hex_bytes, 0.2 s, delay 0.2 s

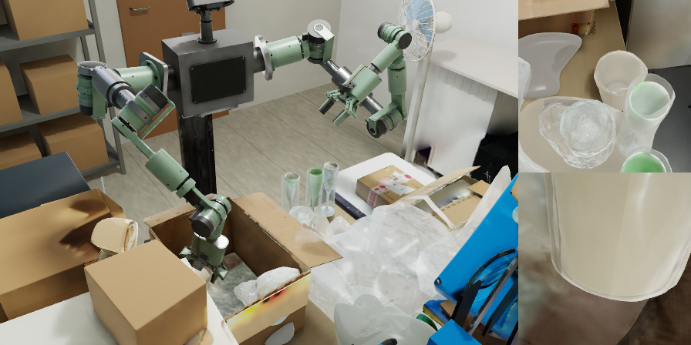R -175 1099 1066, -23 95 21, -88 -30 38, 74. L 218 744 1394, -69 65 -31, -41 0 91, 73. Camera 1188, 0 56 83, 100 0 0

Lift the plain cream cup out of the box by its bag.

80C80E87E7717CB8DD000800800800800800800000
